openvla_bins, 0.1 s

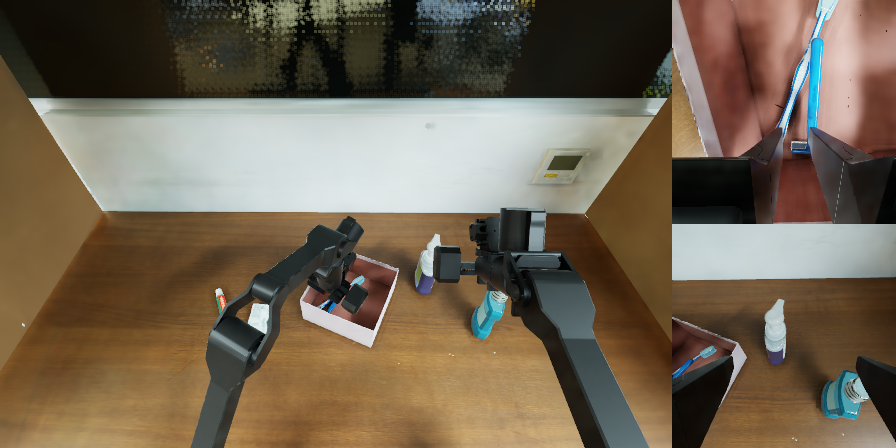R 265 66 661, 3 -8 100, 100 2 -3, 86. L -20 176 865, -4 56 83, 82 49 -29, 19. Camera 826, 0 -68 -73

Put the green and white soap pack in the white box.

128 128 128 128 128 128 255 118 120 112 128 128 129 60
